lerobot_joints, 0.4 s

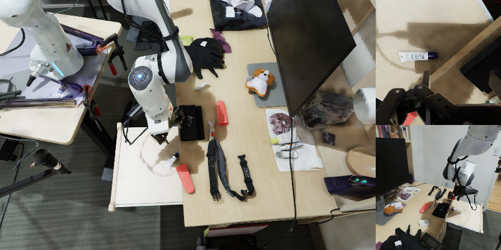R joints 12 38 -32 -124 69 158 -46, 517 -239 67, 21 0 -98, 48 87 10, 76. Camera 638 -613 919, -8 44 -89, 98 18 0
{"j1.pos": 11.7, "j2.pos": 37.9, "j3.pos": -32.1, "j4.pos": -124.1, "j5.pos": 68.9, "j6.pos": 157.6, "j7.pos": -46.4, "grip.pos": 87}

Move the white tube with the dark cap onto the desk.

{"j1.pos": -1.9, "j2.pos": 35.3, "j3.pos": -24.7, "j4.pos": -124.6, "j5.pos": 79.8, "j6.pos": 158.0, "j7.pos": -92.2, "grip.pos": 87}
